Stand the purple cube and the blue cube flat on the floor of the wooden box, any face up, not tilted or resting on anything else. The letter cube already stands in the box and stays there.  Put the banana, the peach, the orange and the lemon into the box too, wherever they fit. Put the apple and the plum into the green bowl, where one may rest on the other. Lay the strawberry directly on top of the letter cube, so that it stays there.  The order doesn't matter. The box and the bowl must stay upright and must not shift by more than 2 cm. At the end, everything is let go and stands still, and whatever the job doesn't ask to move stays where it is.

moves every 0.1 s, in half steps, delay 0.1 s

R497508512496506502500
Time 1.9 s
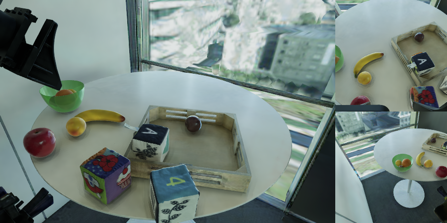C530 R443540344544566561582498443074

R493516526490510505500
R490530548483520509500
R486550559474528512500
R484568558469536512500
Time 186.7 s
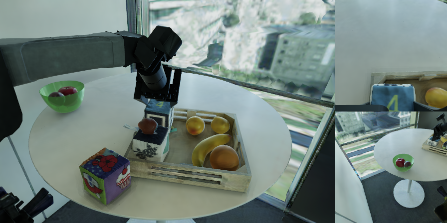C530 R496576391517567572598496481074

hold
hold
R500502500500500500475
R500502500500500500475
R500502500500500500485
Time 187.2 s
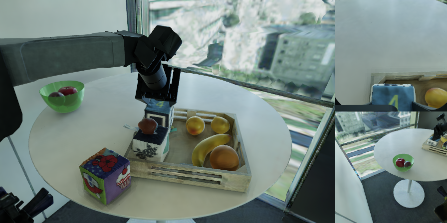C530 R496575391517567573598496481065

R500502500500500500486
R500502500500500500486
hold
R500502500500500500514
R500502500500500500510
R500502500500500500508
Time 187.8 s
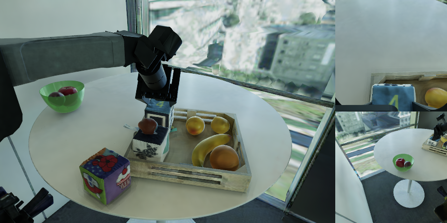C530 R496575391517567573598496481070

hold
hold
hold
hold
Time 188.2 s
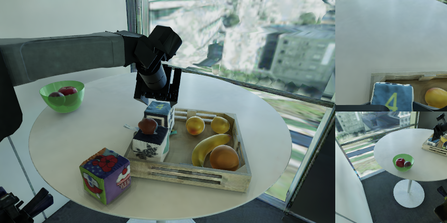C530 R496576391517567572598496481073

hold
hold
hold
hold
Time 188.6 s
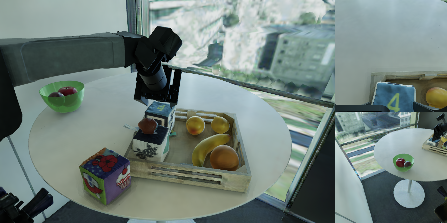C530 R496576391517567572598496481073

hold
R500482500503500499500
R499466497505500496500
R496422495511500490500
R493380491516500484500
R489354475516504484500
R487340460517506483500
R478368440509510489500
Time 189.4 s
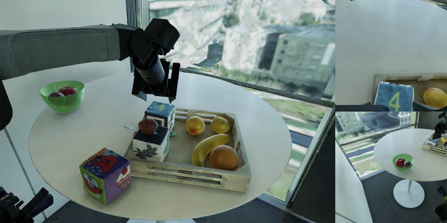C530 R494568389518564574598493481073

R469412423500514496500
R471454413492518502500
R473482405487520506500
R477486407489522507500
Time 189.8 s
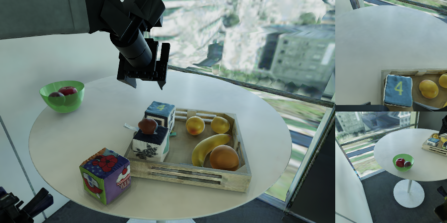C530 R488557380521564574597492479073

R473482405490522505500
R470474403492522502500
R470468405493522500500
R471468408496522500500
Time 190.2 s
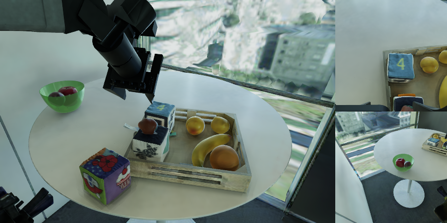C530 R482560366523571567596496472073

R473472409496522500500
R471478408496522500500
R471482408494522499500
R471480408497522498500
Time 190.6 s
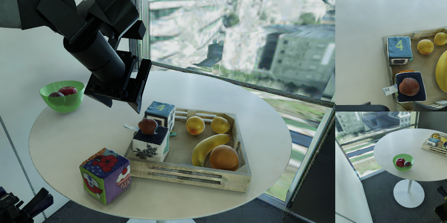C530 R476559353526574562594496465073

R472480411498520496500
R471482408498520496500
R470484410499522495500
R469486412499520495500
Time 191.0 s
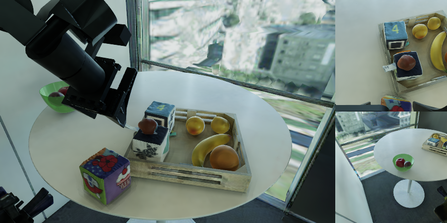C530 R471559340530576558591496458073

R481484438499516495500
R487488448500514496500
R488498451499514497500
R482508448497514501500
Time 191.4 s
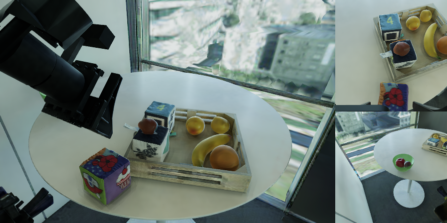C530 R467559331535575556588494452073

R487500455498512499500
R493498468498508499500
R494502475497508498500
R493506477497506501500
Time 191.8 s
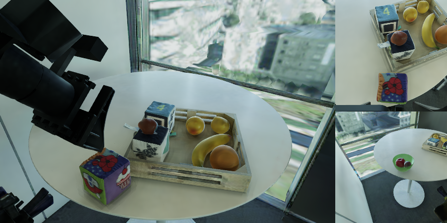C530 R465562325536577553586495449073

R495506478497506501500
R498502480498506499500
R500500481498506499500
R498500480498506499500
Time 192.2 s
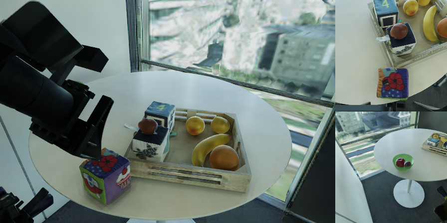C530 R463565323534579552586497448073

R500496484498506496500
R501492487499506495500
R502488489500504496500
R503484490501504494500
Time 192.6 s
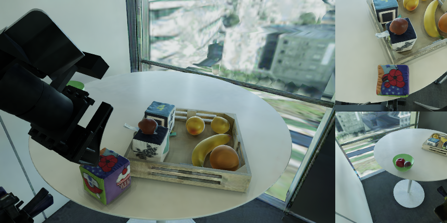C530 R463567322533580550585498448073

R505482491501504494500
R505484491501504494500
R504486493500504496500
R503490495
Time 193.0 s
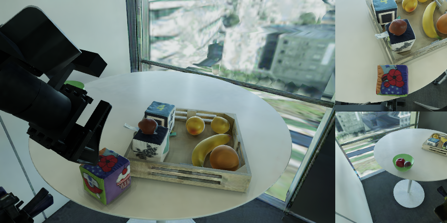C530 R463566322535579551585497447073

R502496497
hold
hold
hold
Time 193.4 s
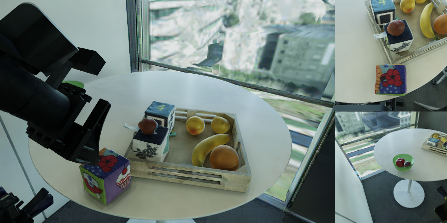C530 R463566321536579550584496446073

hold
R511508525508500495500
R521516543513500489500
R524520549514500488500
R522530548513500489500
R522532546512500491500
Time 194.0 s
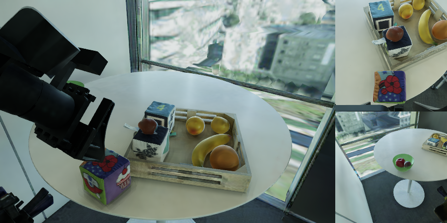C530 R466567325540575553584494446073

R522534541511502493500
R520536537508502495500
R515532533507502497500
R511526525
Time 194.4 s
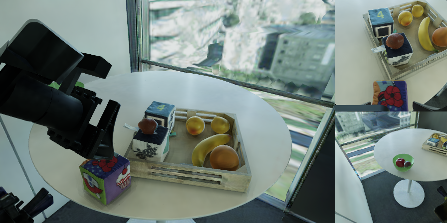C530 R468569329544570556583493444073

R506528517
R502534513
R497540510
R495544509
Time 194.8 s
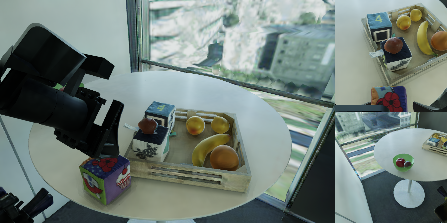C530 R470570331546568558582492443073

R495538509
R495532509
R495526509
R493526508
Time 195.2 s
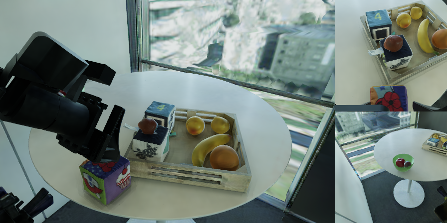C530 R470572331546568557582493443073

R493526508
R491526507499498506500
R492524505
R493514503
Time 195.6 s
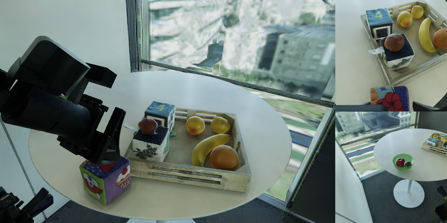C530 R470574332545569557582493444073

R498504503
R500498504
hold
hold
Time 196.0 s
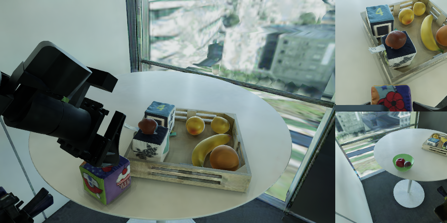C530 R470576332544569557582494444073

hold
R500508500499498502500
R498516499498498503500
R497520501497498505500
R498522499497498505500
R498520499497498505500
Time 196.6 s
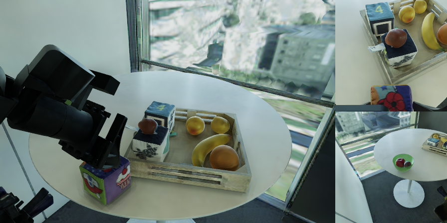C530 R470578332543570557583495444073

R498520499497498505500
R497518498497498505500
R497514498
R497508498
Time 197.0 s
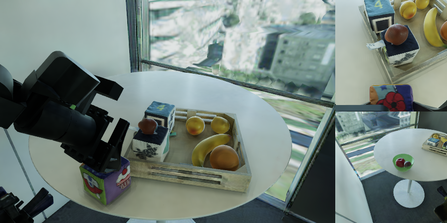C530 R470580332541572556583496444073

R497506498
R497504498
R497504498
R497504498
R497504498
R497504498
R497504498
R499502497
R498502496
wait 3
R498502499499500502476
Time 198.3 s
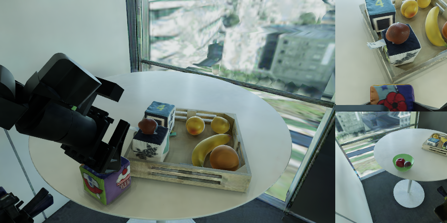C530 R470581333540572556583496445073

R498502499499500502476
R498502499499502502484
R499502497498502499485
R499502497498502499485
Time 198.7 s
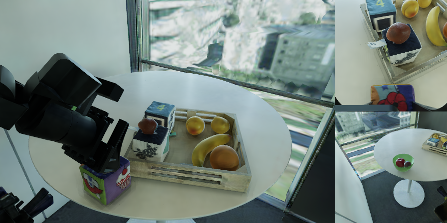C530 R469581333540573556583497445065

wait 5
R501484498
R500468500
R501424498
R501382498
R503346502
R506326506507498492490
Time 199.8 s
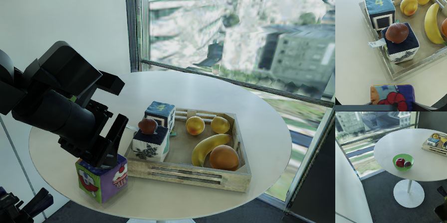C530 R469574332539576553583497444065

R499344502506498494490
R492370498
R496396502502500504490
R507406511501502505490
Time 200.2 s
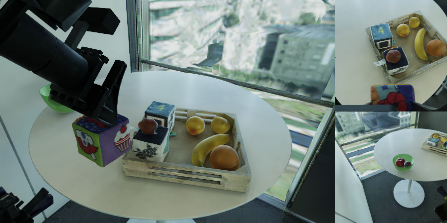C530 R471551333542572555583495444065

R532430533505506503490
R547450547506510501490
R555474556509512501490
R564480564511514497490
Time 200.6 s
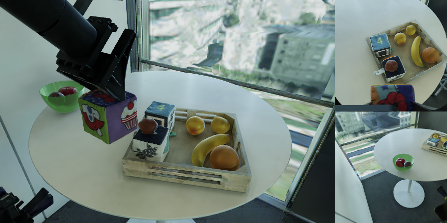C530 R476542337542573554581496442065

R569478564513516494490
R577468570516516489490
R584460574519516484490
R587456576521516480490
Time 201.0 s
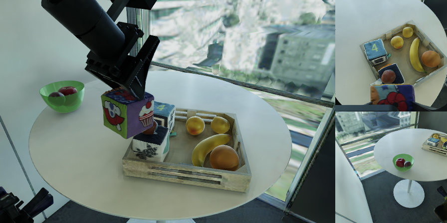C530 R484545345544574551577498436065

R587458576522516478490
R589458577523516477490
R587458576523516477490
R587458576523516477490
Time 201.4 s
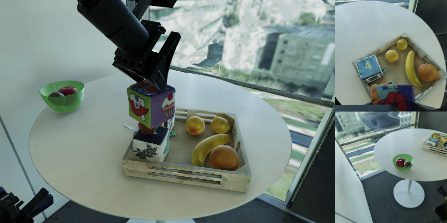C530 R495544354552569551572497430065

R587456576524516475490
R586466575523516477490
R584476574523516477490
R570502563516514484490
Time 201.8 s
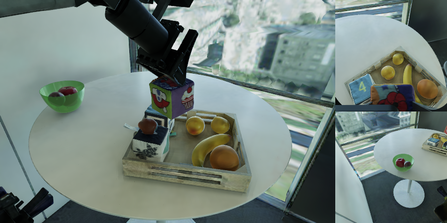C530 R506545364560562550566497425065

R558526551510510492490
R539544535504506498490
R528552524501504503490
R517554517499502506490
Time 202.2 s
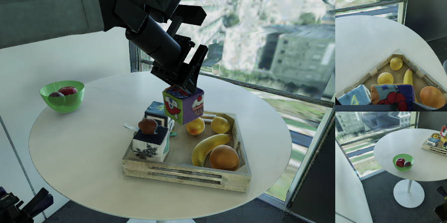C530 R512554369562563546562496422065

R515558518499500506490
R513564517496500507490
R512558514496500507490
R508548514499500506490
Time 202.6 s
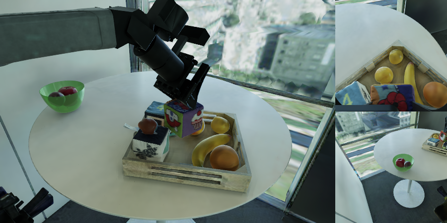C530 R514564370559569543562496422065

R506536513500500504490
R506516513
R506512513503498499490
R506516513502498501490
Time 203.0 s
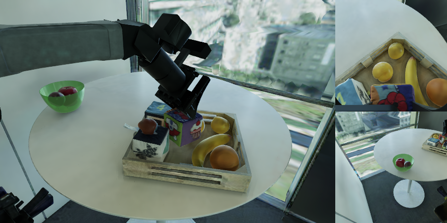C530 R514570370557572540562495421065

R506522513
R506526513501498503490
R506522513
R506520513502498501490
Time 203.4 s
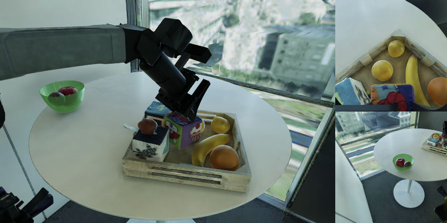C530 R514573370556573539562495421065

R506514513
R506510513
R506508513
R506506513
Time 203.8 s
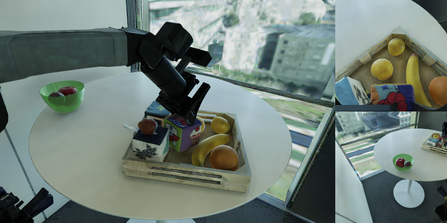C530 R514575370555574539562495422065

R506504513
R506504513
R506504513
R506498513
R505494510
R505488508
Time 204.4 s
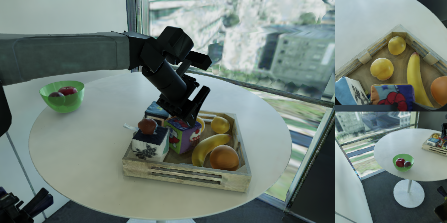C530 R514578370554575539562495422065

R505486508
R502488504
R501488503
R501490503
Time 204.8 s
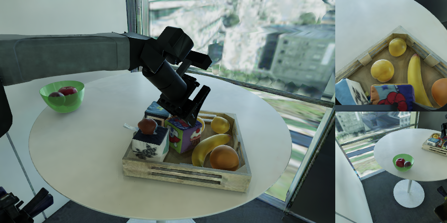C530 R515577371555574540562496422065

R500492500
R500492500
R500492500
R500492500
R500492500
R500492500
R500492500
R500494500
